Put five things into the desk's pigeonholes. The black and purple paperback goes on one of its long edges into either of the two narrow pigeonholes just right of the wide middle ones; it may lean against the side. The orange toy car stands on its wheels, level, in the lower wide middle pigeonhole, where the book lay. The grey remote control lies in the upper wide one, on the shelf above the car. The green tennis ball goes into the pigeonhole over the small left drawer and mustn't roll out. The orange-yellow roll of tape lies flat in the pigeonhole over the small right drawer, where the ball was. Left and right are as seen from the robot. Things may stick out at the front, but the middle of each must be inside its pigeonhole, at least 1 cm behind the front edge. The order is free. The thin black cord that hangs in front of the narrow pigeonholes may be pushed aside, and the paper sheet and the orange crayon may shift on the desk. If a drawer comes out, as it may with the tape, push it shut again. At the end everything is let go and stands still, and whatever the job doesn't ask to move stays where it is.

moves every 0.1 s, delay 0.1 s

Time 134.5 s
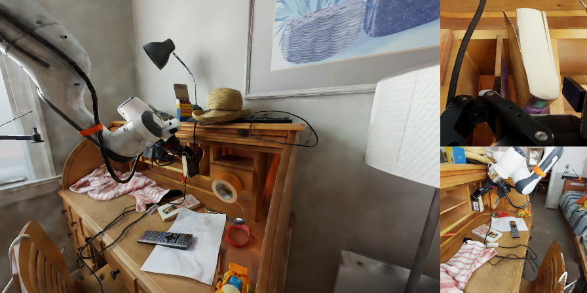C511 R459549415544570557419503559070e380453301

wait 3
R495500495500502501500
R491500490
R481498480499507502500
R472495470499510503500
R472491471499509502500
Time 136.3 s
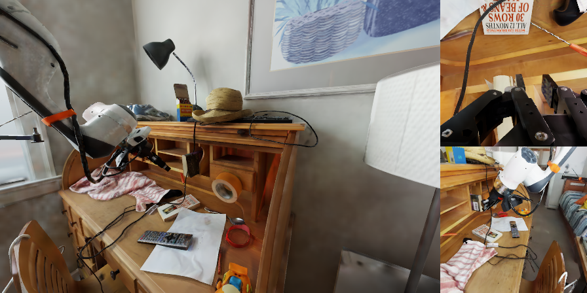C511 R436559405553574540439501579021e361444304

R490521511501504499484
R489525519501503499494
R490527525
R495520523
R498522531
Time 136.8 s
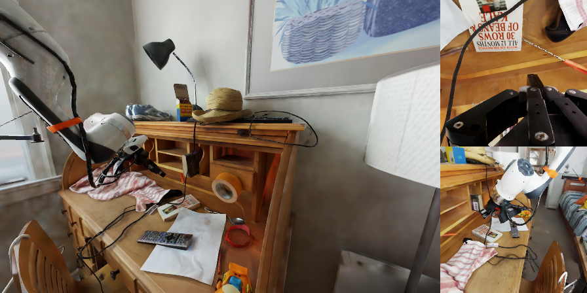C511 R429569408554575538442501581000e363446309

R501523536502500499500
R504520534
R505522540502499499500
R507522541502498500500
R508521542
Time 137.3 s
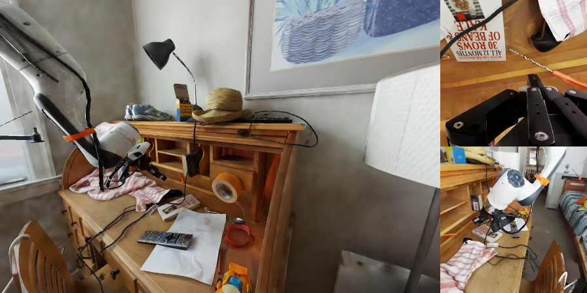C511 R427577417554575538441501581000e367453316

R508516534
R508514530
R507511527500499499500
R507509525
R506508524500498498500
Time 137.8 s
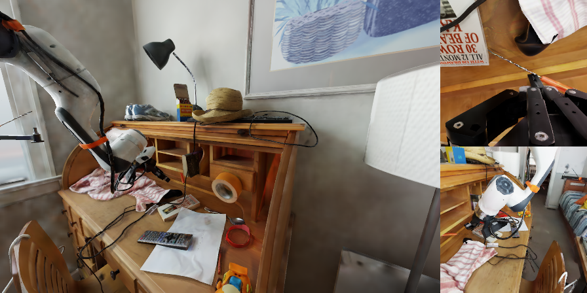C511 R428583426552576539440500580000e371460322

R506507521
R506506519
R506505517
R505505516
R505505516500499499500
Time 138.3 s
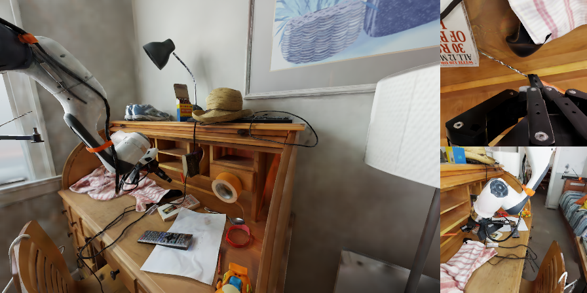C511 R428586431551576540438500579000e373464325

R505503514
R505502512
R504500510
R503499508
R503499507
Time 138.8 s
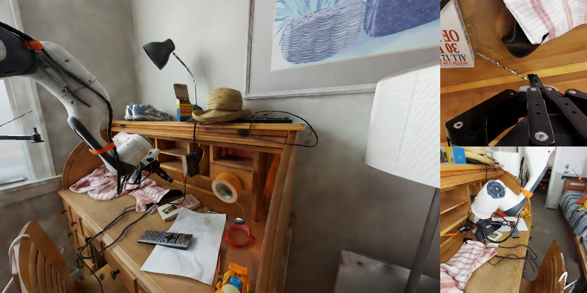C511 R429587433551577540438500578000e374466326

R503499507
R503499506
R502500504
R502500502
R502500500
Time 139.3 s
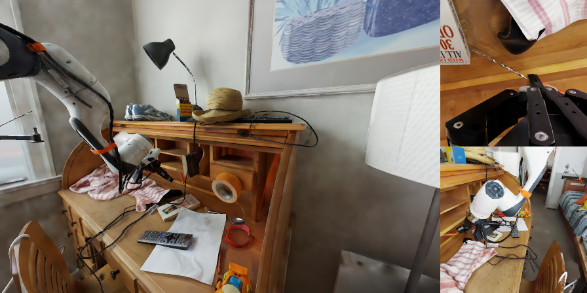C511 R429587435551576541438500578000e374466327

R502500499
R501500498
hold
hold
hold
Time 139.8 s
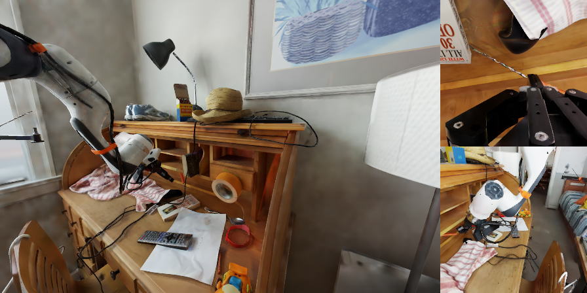C511 R430587435551576540438501578000e374467327

hold
R502502500
R504504501
R510512505500501500500
R515518509
R519525514501502500500
R522530517
R521531518
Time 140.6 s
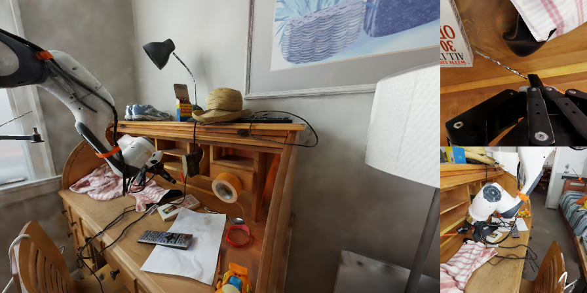C511 R433591436552576539439501579000e376471329

R520530518
R517528517
R515525516
R509517510
R503510503
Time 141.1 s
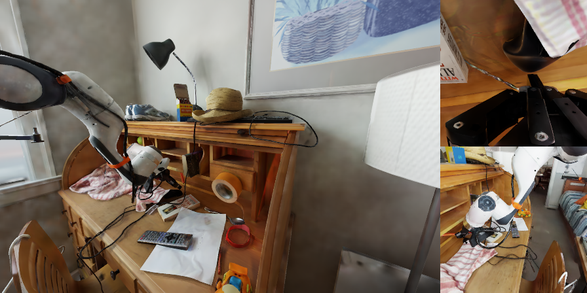C511 R439601440553576539440501580000e379481333

R498505496
R494504491
R492503489
R490503486
R491501487
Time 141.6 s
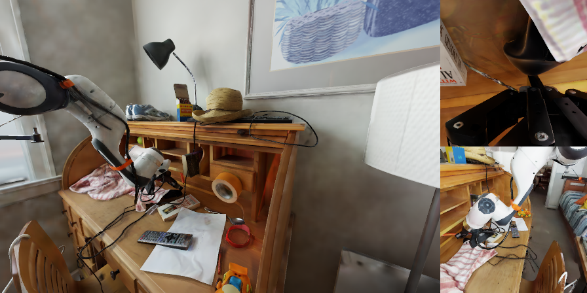C511 R440603440554575539440501580000e380483334

R492499488
R497490488500502502500
R502481488500504501500
R508475486501506501500
R513472483500507501500
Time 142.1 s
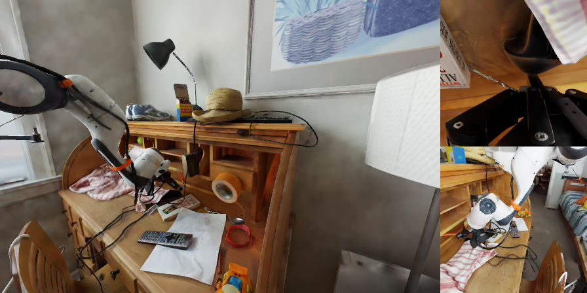C511 R441602439554575539441501581000e380483333

R519479483500505501500
R523488483499503501500
R522501487
R519509493
R514516501
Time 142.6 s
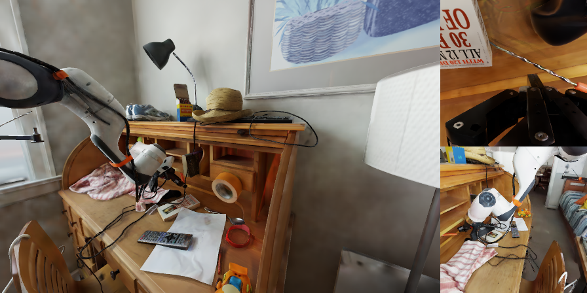C511 R449597436557574536445501584000e381481331

R511521508
R506520509
R503517507
R497510504
R493504502
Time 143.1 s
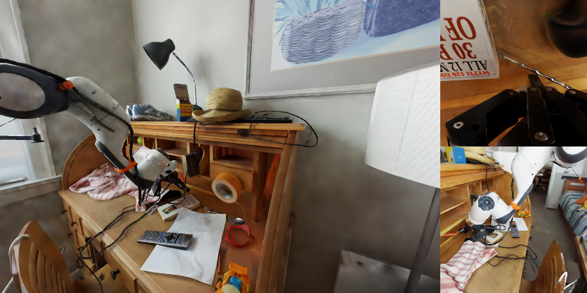C511 R452603436557575535446502584000e383485332

R489500500
R487499498
R486499495
R485499492
R489497492
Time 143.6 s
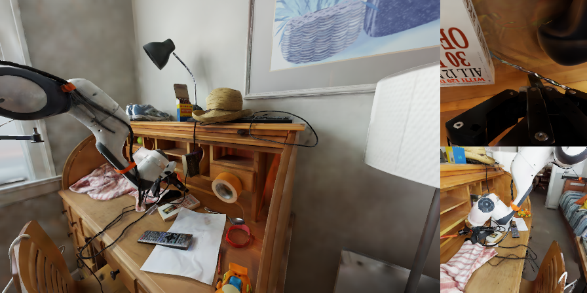C511 R450604437556574536445502584000e382486333

R493495493
R493486491
R491478488
R486469484
R481464480
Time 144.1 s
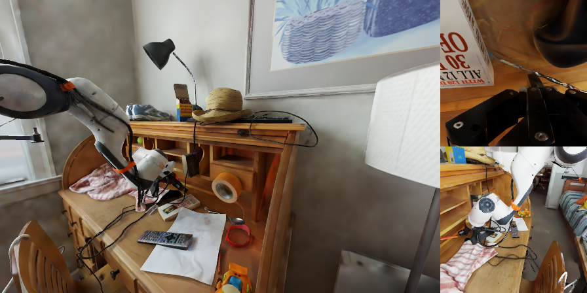C511 R448603437556574536445501583000e381484333

R474461477
R467460475
R467466476
R469472478
R477481481
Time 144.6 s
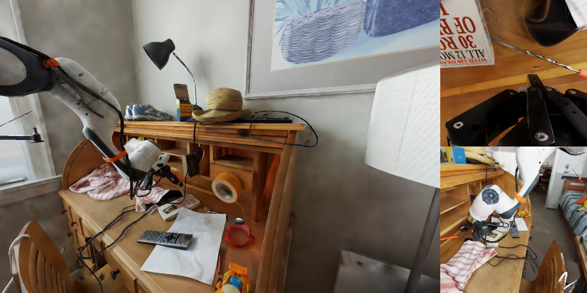C511 R442592433556574537445501583000e378474329

R485488483
R491492486
R494494488
R495495490
R496494490
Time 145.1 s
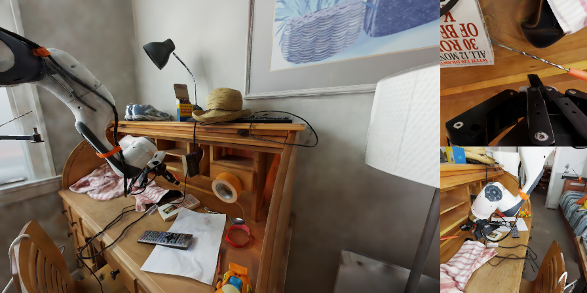C511 R438590431555575536444501583000e375469328

R497494491
R498494493
R499496496
R499499499
hold
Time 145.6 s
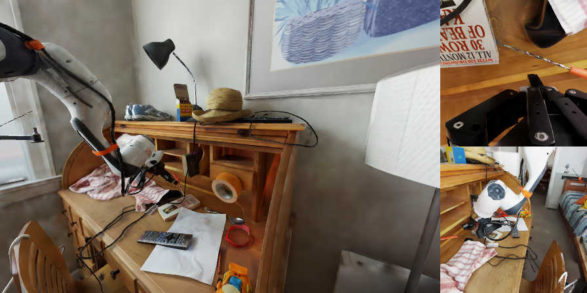C511 R438588428556575536445500584000e374467326

R500502502
R500502503
R500502503
R500502503
R501502502
R501502502
R502502502
R501502502
R501502502
R501502502
R501502502
R501501502
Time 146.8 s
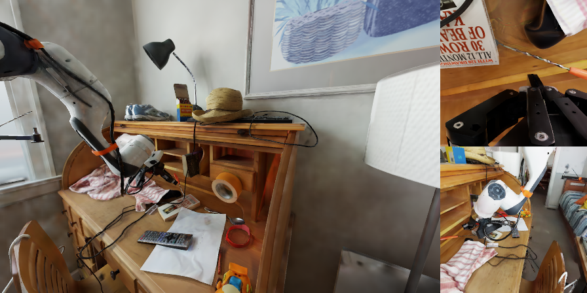C511 R437588428555575536445500584000e374466326

R501501502
R502500502
R501500502
hold
hold
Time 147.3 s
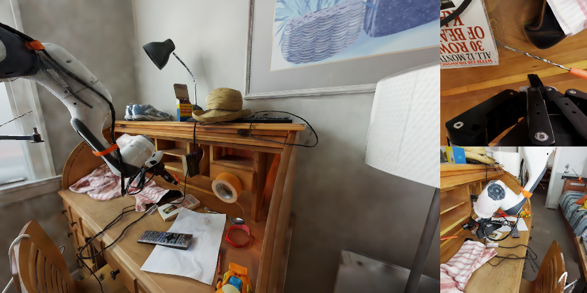C511 R437589429556575536445500584000e375467326

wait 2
R496498497
R492496495
R480491487
R469486478
R472486477
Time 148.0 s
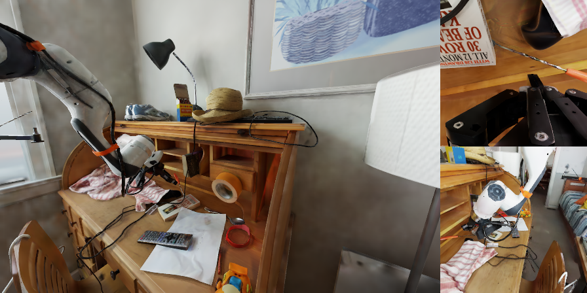C511 R436589429555575537444500583000e374466326

R473481466497502500500
R475477457495502499500
R480480460495502499500
R491482454492502500500
R503485448489501500500
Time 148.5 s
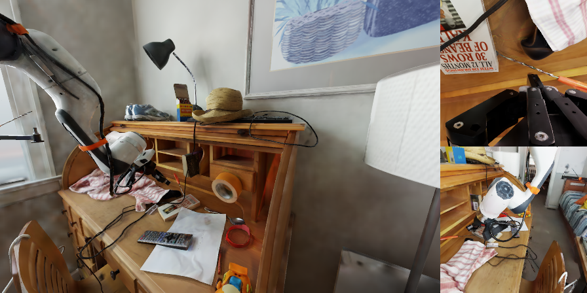C511 R428586422554576536443502582000e370459322

R510488447488501501500
R516489444486501501500
R518490444485500502500
R519491445485500502500
R513491455488500502500
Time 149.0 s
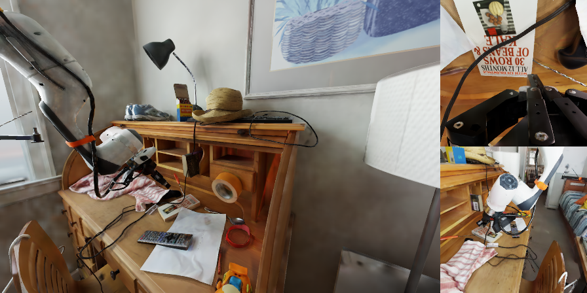C511 R435584408554580524443514581000e369455317

R514491455489499502500
R515491454488499503500
R518491450487499503500
R513491457489500502500
R513491457490499503500
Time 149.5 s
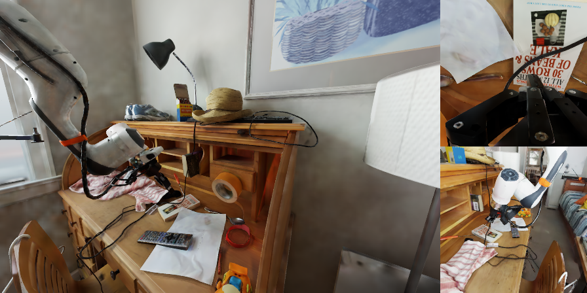C511 R444583394552584514441524577000e371452312

R513491456490498503500
R516491452489498504500
R511491459492498504500
R511491459492498504500
R512491458492497505500
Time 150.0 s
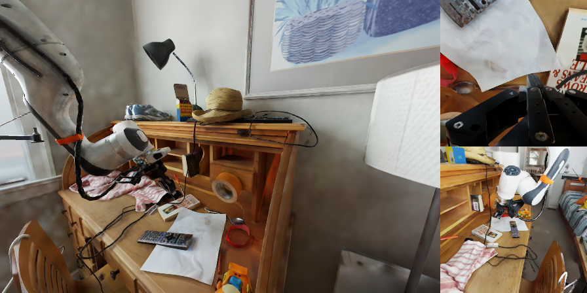C511 R453583381549587506438530572000e373451307

R514491454492497506500
R510491462494498505500
R511491461494497505500
R511491460494497506500
R514491456494496507500
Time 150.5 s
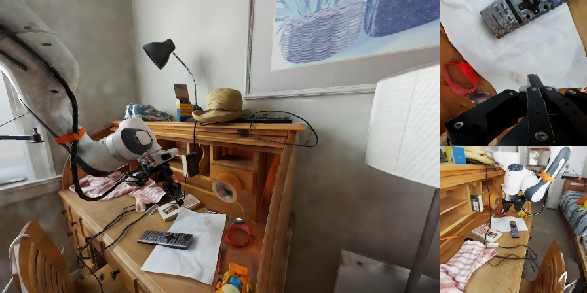C511 R461582369545590501433533566000e375450302

R510491463495497505500
R511491462496497505500
R512491462496496505500
R514491459496495506500
R518491455496495506540
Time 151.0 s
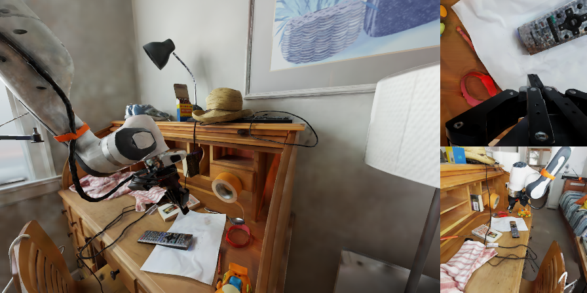C511 R469582356539592498427532561000e378450296

R520491454497494505540
R520491458497495504540
R521491460498494504540
R522492462499494503540
R521493466500494503540
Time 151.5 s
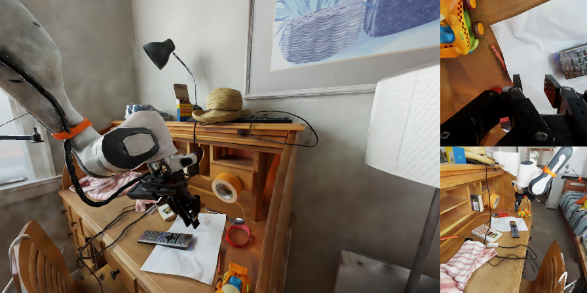C511 R478580340535594497421531553037e380450289

R522495465501494503540
R524497465502493503537
R522498470502494502526e507504486
R524499469503494501517e508505485
R523499472503493501507
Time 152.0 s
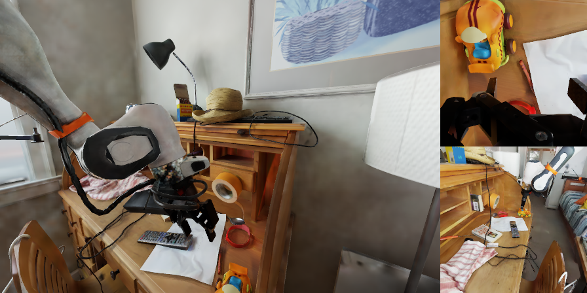C511 R486579325532595499416529546084e382451282

R523498474503494501500
R518498482503495500500
R515499486504496500500
R513499490504497500500
R512499491504497500500
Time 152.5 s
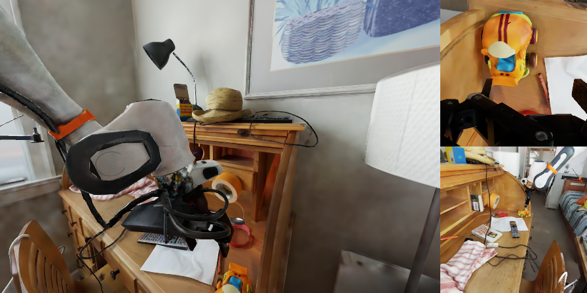C511 R493578315531595502413528540087e385452276

R512498491503498500500
R510499492503498500500
R509499493503498500500
R508499494
R507499494
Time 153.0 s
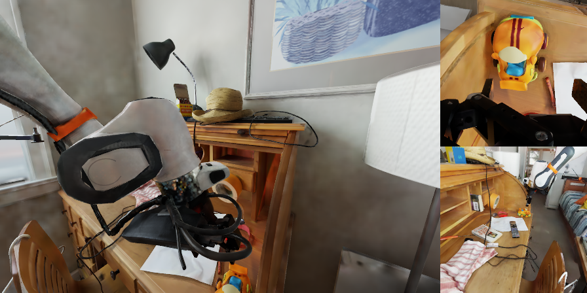C511 R496578312531595504412528538087e386454273

R507499494502499500500
R505499496
R504499498
R503499500
R502499501
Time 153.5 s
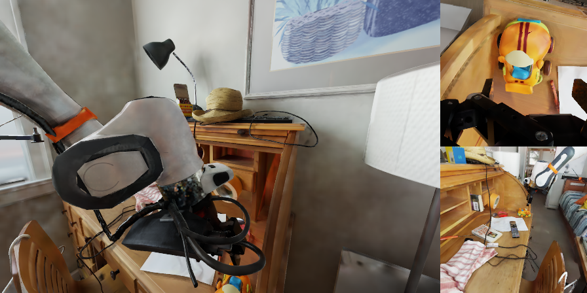C511 R498578310532595504411528536087e387454272

hold
hold
hold
hold
hold
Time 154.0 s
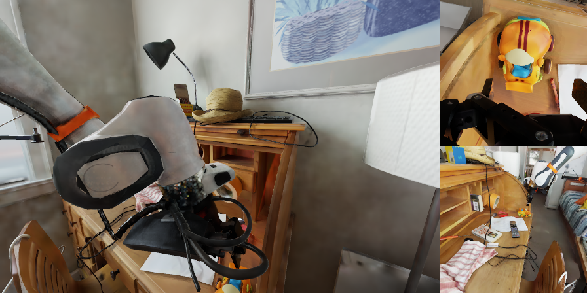C511 R498578310531595506411527537087e387454272

hold
hold
R502502501500500501472
R503504503500500501472
R508509509500500503474
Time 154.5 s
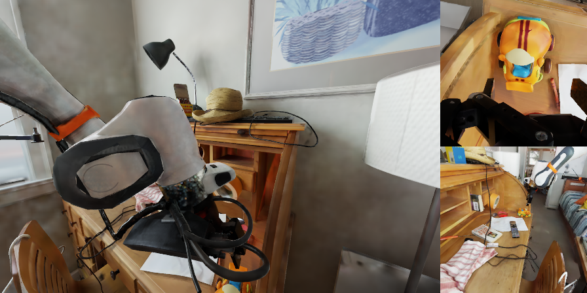C511 R498578310531595506411527537080e387455272

R511514515499499505485
R516520522498499507495
R521524527498499508500
R522526527498499508500
R523526523499499507500
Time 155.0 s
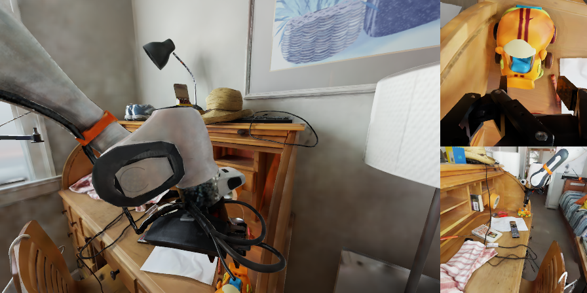C511 R502583315525597506409521536059e393460273

R518520514499500505500
R515519509498500504500
R513518505498500503500
R509513504498500502500
R508513502
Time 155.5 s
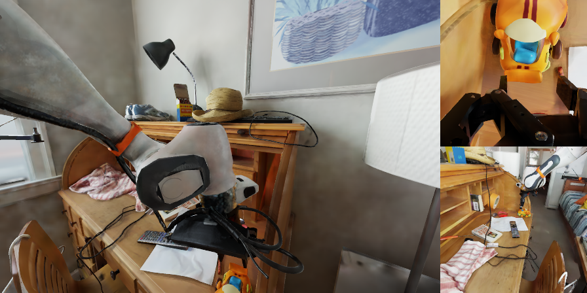C511 R507590321520598507408516536059e400470275

R506512500
R505512499497500501500
R504509499497500500500
R503508499497500500500
R503508499497500500500
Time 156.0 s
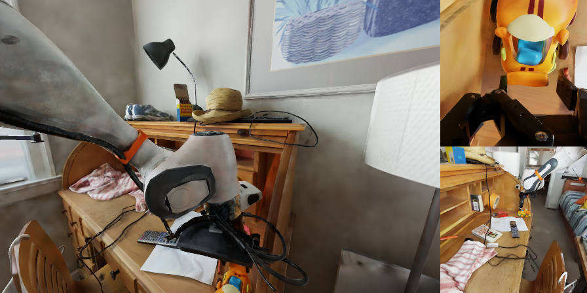C511 R508594322519598507408515536059e402474276

R503508498497500500500
R504508498497500500500
R504507498497499500500
R503505499497499499500
R502504498496499499500
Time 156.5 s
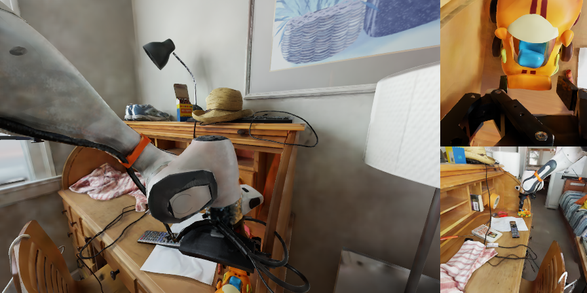C511 R509597322518598507408514536059e403475276

R502502498496500499500
R502501499497500499500
R502501499497500499500
R501500498
R501500498
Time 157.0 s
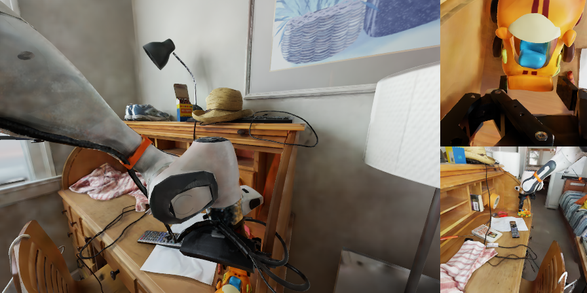C511 R509597322518598506408515535059e403476277

hold
hold
hold
hold
hold
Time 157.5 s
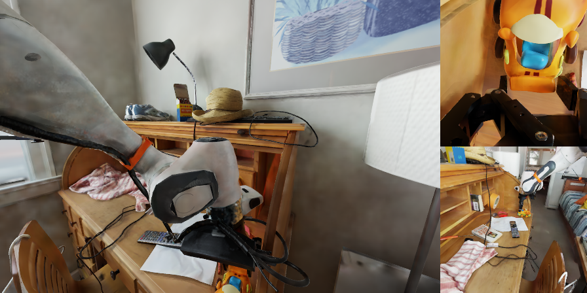C511 R510598321519598505408516535059e403476278

hold
R499499500500500501460
R499499500500500501460
R499499500500500501460
R498500500500500501460
